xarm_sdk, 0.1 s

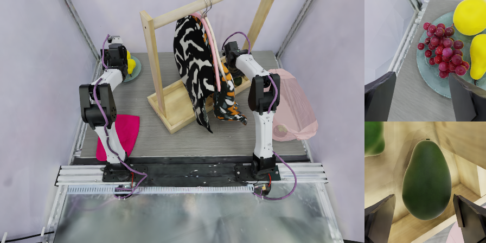R 519 -264 54, 43 -25 -87, 18 -92 36, 76. L 547 405 158, 79 48 -37, 37 -87 -33, 68. Camera -193 33 902, 46 1 -89, 0 -100 -1
right.set_servo_cartesian([518.9, -264.3, 53.8, 157.7, -20.3, 19.5])
right.set_gripper_position(752)
left.set_servo_cartesian([547.1, 405.4, 157.9, -138.5, -60.2, -14.4])
left.set_gripper_position(668)

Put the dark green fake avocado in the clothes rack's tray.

right.set_servo_cartesian([504.5, -255.3, 126.4, 157.4, -21.5, 19.7])
left.set_servo_cartesian([546.9, 405.5, 158.1, -138.6, -60.2, -14.4])
left.set_gripper_position(670)
